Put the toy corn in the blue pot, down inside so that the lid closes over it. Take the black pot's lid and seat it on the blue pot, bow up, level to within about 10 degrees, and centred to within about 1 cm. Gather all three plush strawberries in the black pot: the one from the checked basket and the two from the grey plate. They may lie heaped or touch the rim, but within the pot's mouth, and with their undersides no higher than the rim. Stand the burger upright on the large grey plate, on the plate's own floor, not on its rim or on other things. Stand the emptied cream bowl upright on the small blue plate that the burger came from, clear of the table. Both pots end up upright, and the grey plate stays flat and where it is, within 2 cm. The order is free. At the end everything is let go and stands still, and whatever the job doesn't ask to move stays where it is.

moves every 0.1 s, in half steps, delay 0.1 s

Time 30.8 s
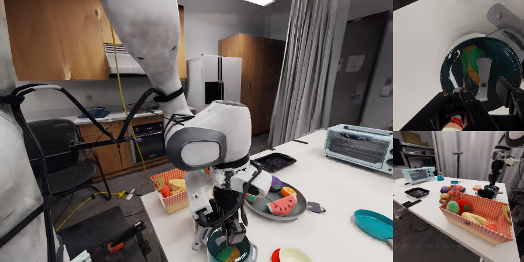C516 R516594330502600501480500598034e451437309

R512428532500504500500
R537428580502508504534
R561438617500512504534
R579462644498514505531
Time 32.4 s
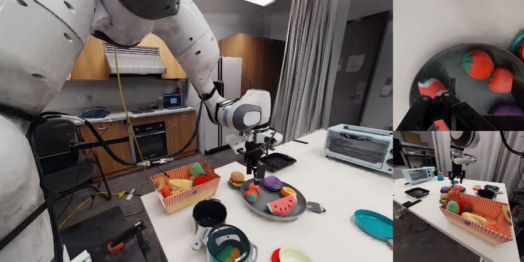C516 R552592392502600502493498600068e467460339

R501490511496506505500
R499488507496506505500
R498490505496506505500
R497492504
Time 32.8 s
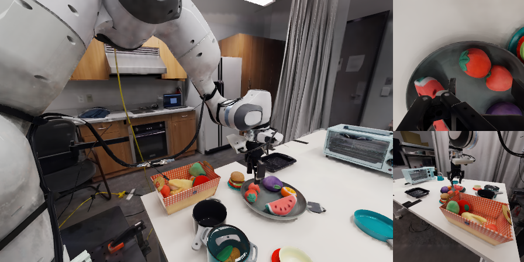C516 R552592393500600501494499600068e468461340

R500496500
hold
R501500497
R501500497
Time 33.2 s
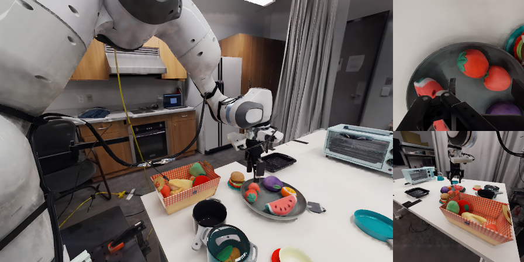C516 R552591393499600500496500600068e468461340

hold
hold
hold
hold
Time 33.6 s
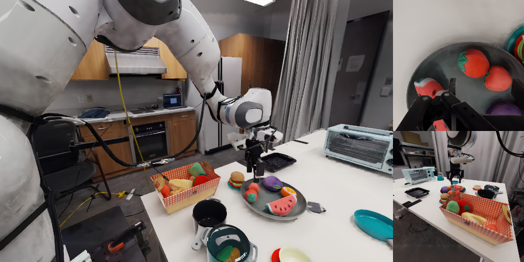C516 R552591393499600500495500600068e468461341

hold
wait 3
R508510503503494501500
R517518507505486502500
R518536504516468505500
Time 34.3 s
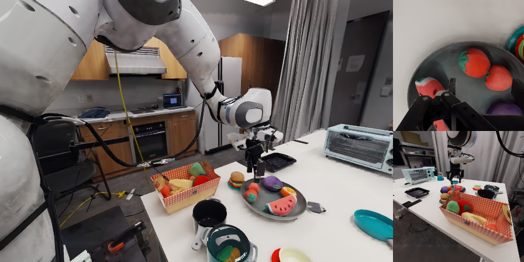C516 R552591393500600499494501600068e469462340

R517552502524452508500
R514568502534440509500
R516576505541434506500
R514578513535448502500
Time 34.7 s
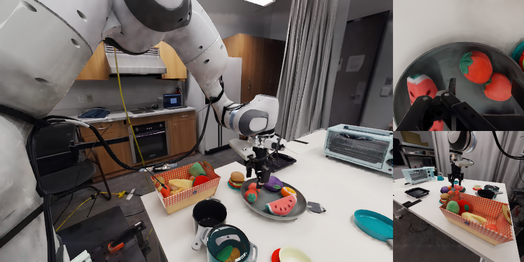C516 R553599392493599508469490595068e475465338

R511576521527466500500
R508564528517482498500
R504552534513490495500
R498538526511494494500
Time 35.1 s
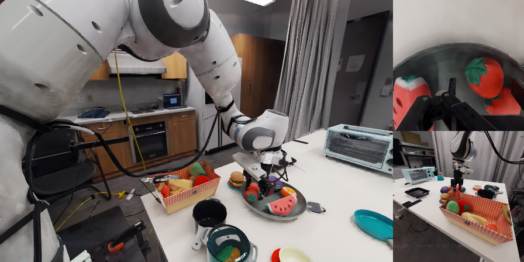C516 R553610392489598514457483589068e481470335

R492528515511496494500
R496516509509498495500
R500506504509498495500
R503502505509498495500
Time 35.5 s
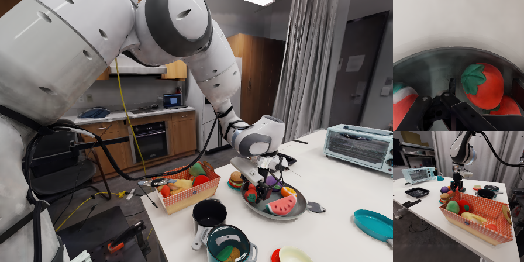C516 R551613393489598515457482588068e482472337

R503500505509498495500
R503500505509498495500
R503500505509498495500
R499500503508500498500
hold
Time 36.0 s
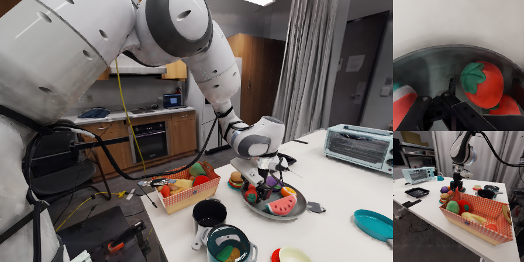C516 R552613394491598517456480588068e482472336

hold
R499496498
R498494501
R498494501
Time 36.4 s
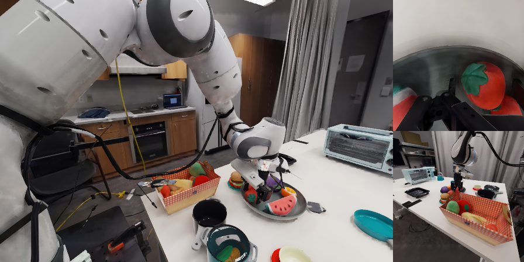C516 R552614393491598519456479587068e483472335

R498494501
R497496499
R497496499
hold
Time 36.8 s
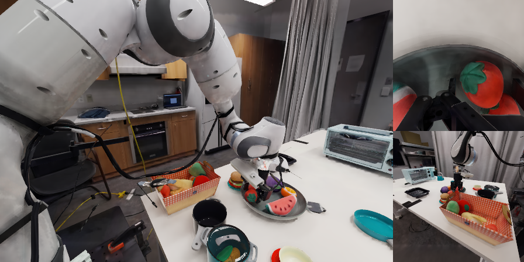C516 R552613394491598519456479587068e483472335

hold
hold
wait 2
R500500500498500501460
R500500500498500501460
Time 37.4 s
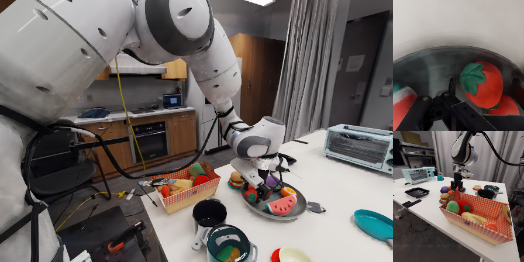C516 R552613393491598519456479587065e483472335

R500500500498500501460
R500500500498500501460
R500500500498500501460
R500502500498500501460
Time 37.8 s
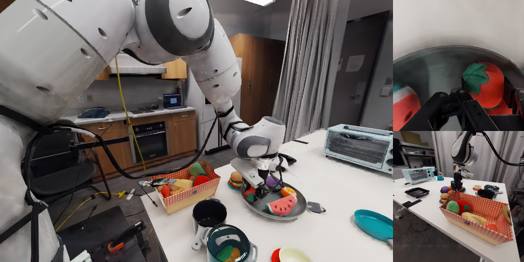C516 R552613394491598519456479587041e483472335

R500502500498500501460
R499502498498500501460
hold
hold
hold
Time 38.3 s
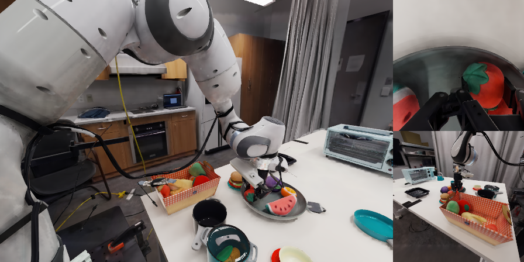C516 R551613394491598519456479587041e482472335

hold
R499488494
R496476488
R497444481
